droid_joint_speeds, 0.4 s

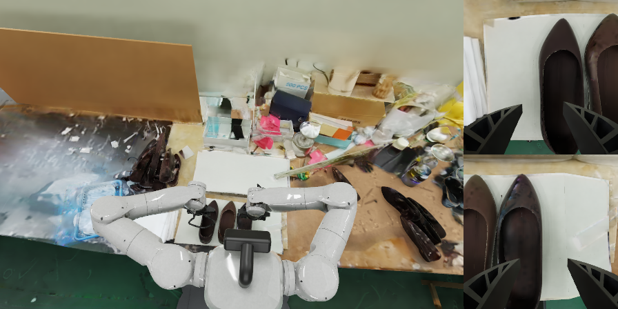R joints 0 -59 -25 -117 167 -2 -70, 284 -50 174, 5 -3 -100, -5 -100 3, 53. L joints -7 -25 29 -128 -154 25 67, 286 209 185, 4 2 -100, -4 -100 -2, 55. Camera -88 36 1347, 53 3 -84, 8 -100 1

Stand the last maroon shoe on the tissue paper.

[0.00, 0.01, 0.03, 0.00, 0.00, 0.02, -0.02, 0.38, 0.00, 0.00, 0.00, 0.00, 0.00, 0.00, 0.00, 0.37]
